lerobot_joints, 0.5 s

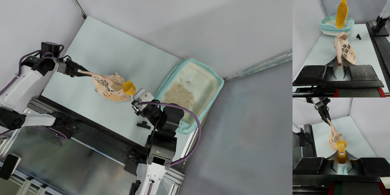R joints 9 91 107 -50 -55 -31, 353 -118 392, 34 88 -33, 94 -35 4, 21. L joints 6 95 76 -43 82 69, 362 187 254, 19 -97 -12, -98 -17 -14, 11. Camera 313 -176 907, 11 4 -99, 44 -90 1
{"right_j1.pos": 8.9, "right_j2.pos": 91.0, "right_j3.pos": 106.9, "right_j4.pos": -50.3, "right_j5.pos": -54.8, "right_j6.pos": -31.2, "right_grip.pos": 24, "left_j1.pos": 6.4, "left_j2.pos": 95.2, "left_j3.pos": 76.3, "left_j4.pos": -42.7, "left_j5.pos": 81.6, "left_j6.pos": 69.2, "left_grip.pos": 13}

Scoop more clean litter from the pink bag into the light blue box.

{"right_j1.pos": 12.4, "right_j2.pos": 105.9, "right_j3.pos": 116.8, "right_j4.pos": -57.5, "right_j5.pos": -60.5, "right_j6.pos": -43.1, "right_grip.pos": 0, "left_j1.pos": 6.4, "left_j2.pos": 95.2, "left_j3.pos": 76.3, "left_j4.pos": -42.7, "left_j5.pos": 81.6, "left_j6.pos": 69.2, "left_grip.pos": 0}
